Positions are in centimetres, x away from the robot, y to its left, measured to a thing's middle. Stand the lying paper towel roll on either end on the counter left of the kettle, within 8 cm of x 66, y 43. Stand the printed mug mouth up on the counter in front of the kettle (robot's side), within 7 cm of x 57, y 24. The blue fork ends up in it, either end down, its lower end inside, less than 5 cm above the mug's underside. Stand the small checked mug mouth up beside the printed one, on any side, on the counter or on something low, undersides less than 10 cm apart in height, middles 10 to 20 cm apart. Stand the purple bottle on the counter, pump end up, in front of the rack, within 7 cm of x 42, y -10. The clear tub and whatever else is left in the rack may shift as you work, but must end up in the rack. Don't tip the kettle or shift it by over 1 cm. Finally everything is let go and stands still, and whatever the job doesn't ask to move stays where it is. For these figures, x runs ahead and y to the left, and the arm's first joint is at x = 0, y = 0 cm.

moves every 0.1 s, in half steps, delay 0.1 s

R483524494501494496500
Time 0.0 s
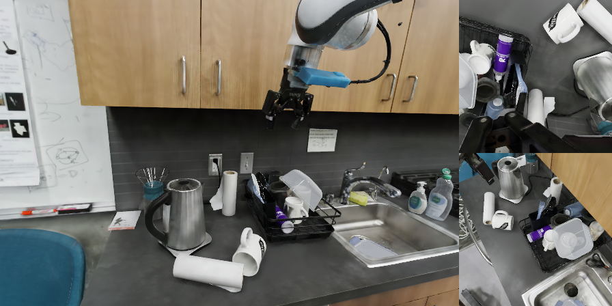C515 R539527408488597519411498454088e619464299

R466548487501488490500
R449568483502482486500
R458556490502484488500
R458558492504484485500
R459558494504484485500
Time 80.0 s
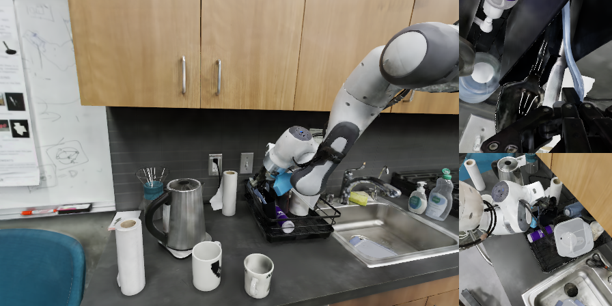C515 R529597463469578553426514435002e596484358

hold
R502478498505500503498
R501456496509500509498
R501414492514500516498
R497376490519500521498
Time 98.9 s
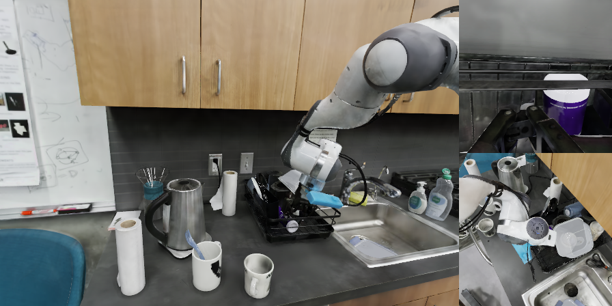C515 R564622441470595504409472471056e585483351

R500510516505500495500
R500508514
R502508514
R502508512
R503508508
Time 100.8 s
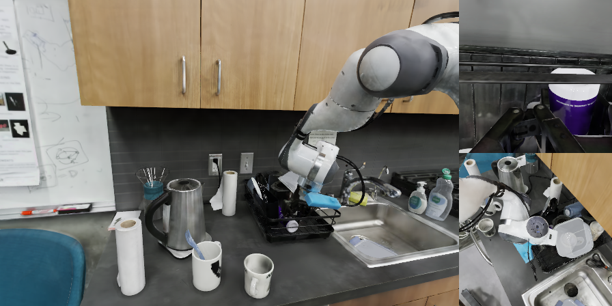C515 R564624443472596506408475470047e584485353

R512488510493484505490
R512484516491480505490
R511466519489482506490
R509450519484484504490
R507436519482486503490
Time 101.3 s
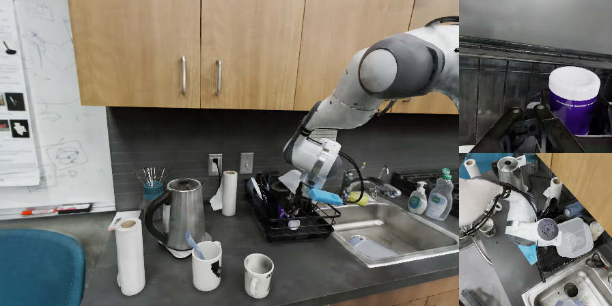C515 R566622444468595497412469465047e586485355

R505426518478490503490
R502444514484494500490
R501464510492498499490
R503482504
R500490500
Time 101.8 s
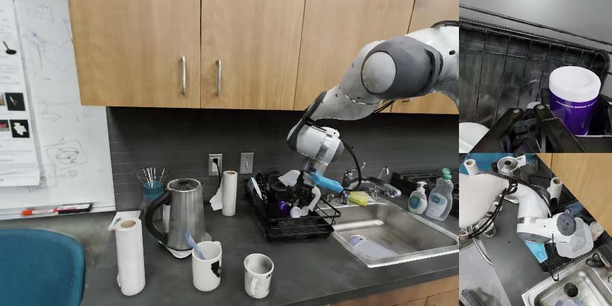C515 R567613447465593487415463463047e589485356

R500492500
R500492500
R500492500
R500494500
R500494500
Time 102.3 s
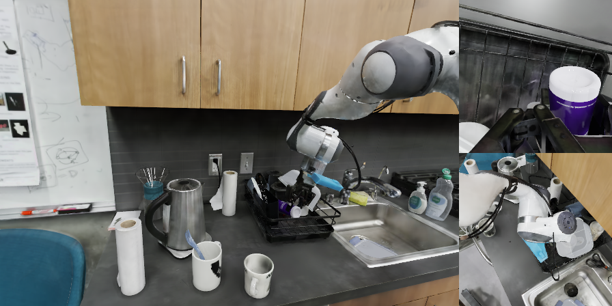C515 R567612447466593486414463464047e589485356

R500496500
R500496500
hold
hold
hold
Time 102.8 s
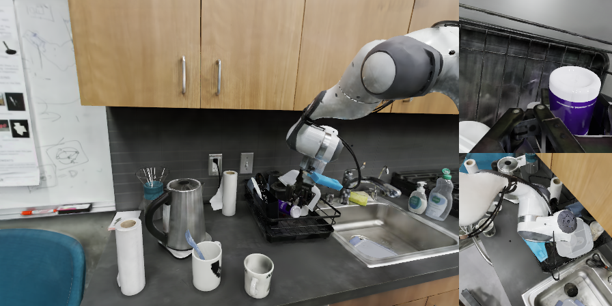C515 R567612447467593486414464464047e589485356

R503476495492498501490
R505456491484496502490
R510448468480498503490
R513450448480498505490
R516458427482500505490
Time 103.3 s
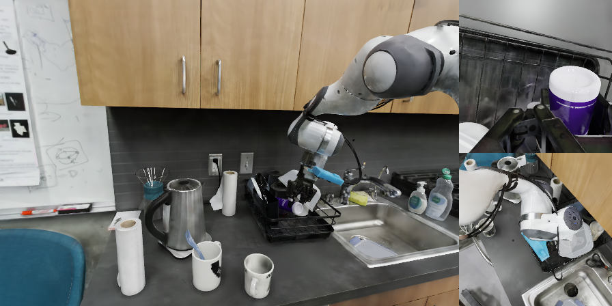C515 R568607444467592479414462465047e590484355

R517462411484502504490
R513472419489502506490
R510472412493504505490
R509470406497506505490
R508468400499506504490
